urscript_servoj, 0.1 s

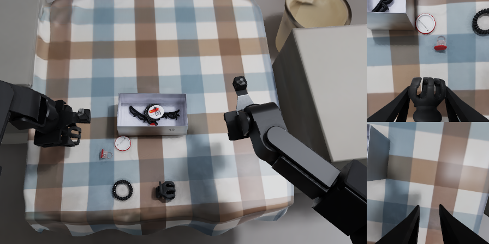R joints -60 34 70 -83 -65 -35 71, 551 -197 107, 30 5 -95, 17 -98 0, 28. L joints 67 -25 -59 38 20 -83 -28, 555 217 82, -1 -35 -94, -100 4 0, 47. Camera 224 24 916, 39 -10 -92, -8 -99 7
servoj([-1.0402, 0.5862, 1.2186, -1.4511, -1.1427, -0.6158, 1.2406]) # right
rq_move(183) # right
servoj([1.1684, -0.4406, -1.0300, 0.6548, 0.3548, -1.4432, -0.4921]) # left
rq_move(134) # left

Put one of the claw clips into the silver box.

rq_move(181) # right
servoj([1.1645, -0.4377, -1.0351, 0.6628, 0.3486, -1.4473, -0.4903]) # left
rq_move(246) # left
